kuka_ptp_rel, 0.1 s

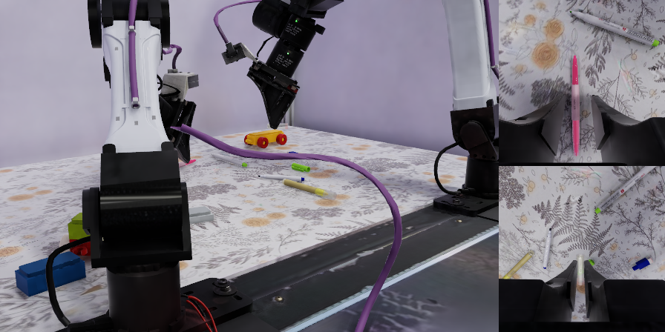R joints 15 102 78 -43 -16 -29, 371 -175 102, 31 36 -88, 74 -67 -2, 10. L joints -27 143 114 -18 34 30, 505 -42 33, 26 -76 -60, -95 -32 -1, 33. Camera -381 498 258, 75 -62 -24, -63 -77 0

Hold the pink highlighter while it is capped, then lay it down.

R: PTP_REL {A1 0.00, A2 0.03, A3 0.02, A4 -0.05, A5 0.00, A6 0.00}
R: GRIP(0.0)
L: PTP_REL {A1 0.03, A2 0.15, A3 -0.05, A4 0.18, A5 0.04, A6 0.02}
L: GRIP(32.4)
